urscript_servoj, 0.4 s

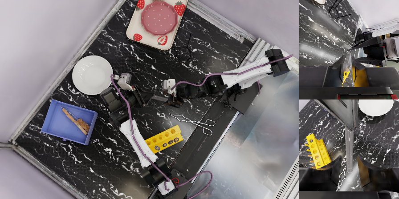R joints 53 72 50 -7 14 14, 254 -17 200, 70 54 -47, 56 -82 -10, 42. L joints -23 110 101 -52 62 3, 319 13 246, -13 -90 -41, -62 -25 74, 18. Camera 162 221 1494, 11 -15 -98, -82 -58 0
servoj([0.9233, 1.2573, 0.8788, -0.1280, 0.2376, 0.2480]) # right
rq_move(131) # right
servoj([-0.4052, 1.9242, 1.7646, -0.9071, 1.0773, 0.0546]) # left
rq_move(203) # left

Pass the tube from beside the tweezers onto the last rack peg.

servoj([0.9379, 1.1841, 0.8684, -0.1958, 0.2498, 0.2560]) # right
rq_move(122) # right
servoj([-0.4052, 1.9164, 1.7664, -0.9071, 1.0773, 0.0562]) # left
rq_move(237) # left
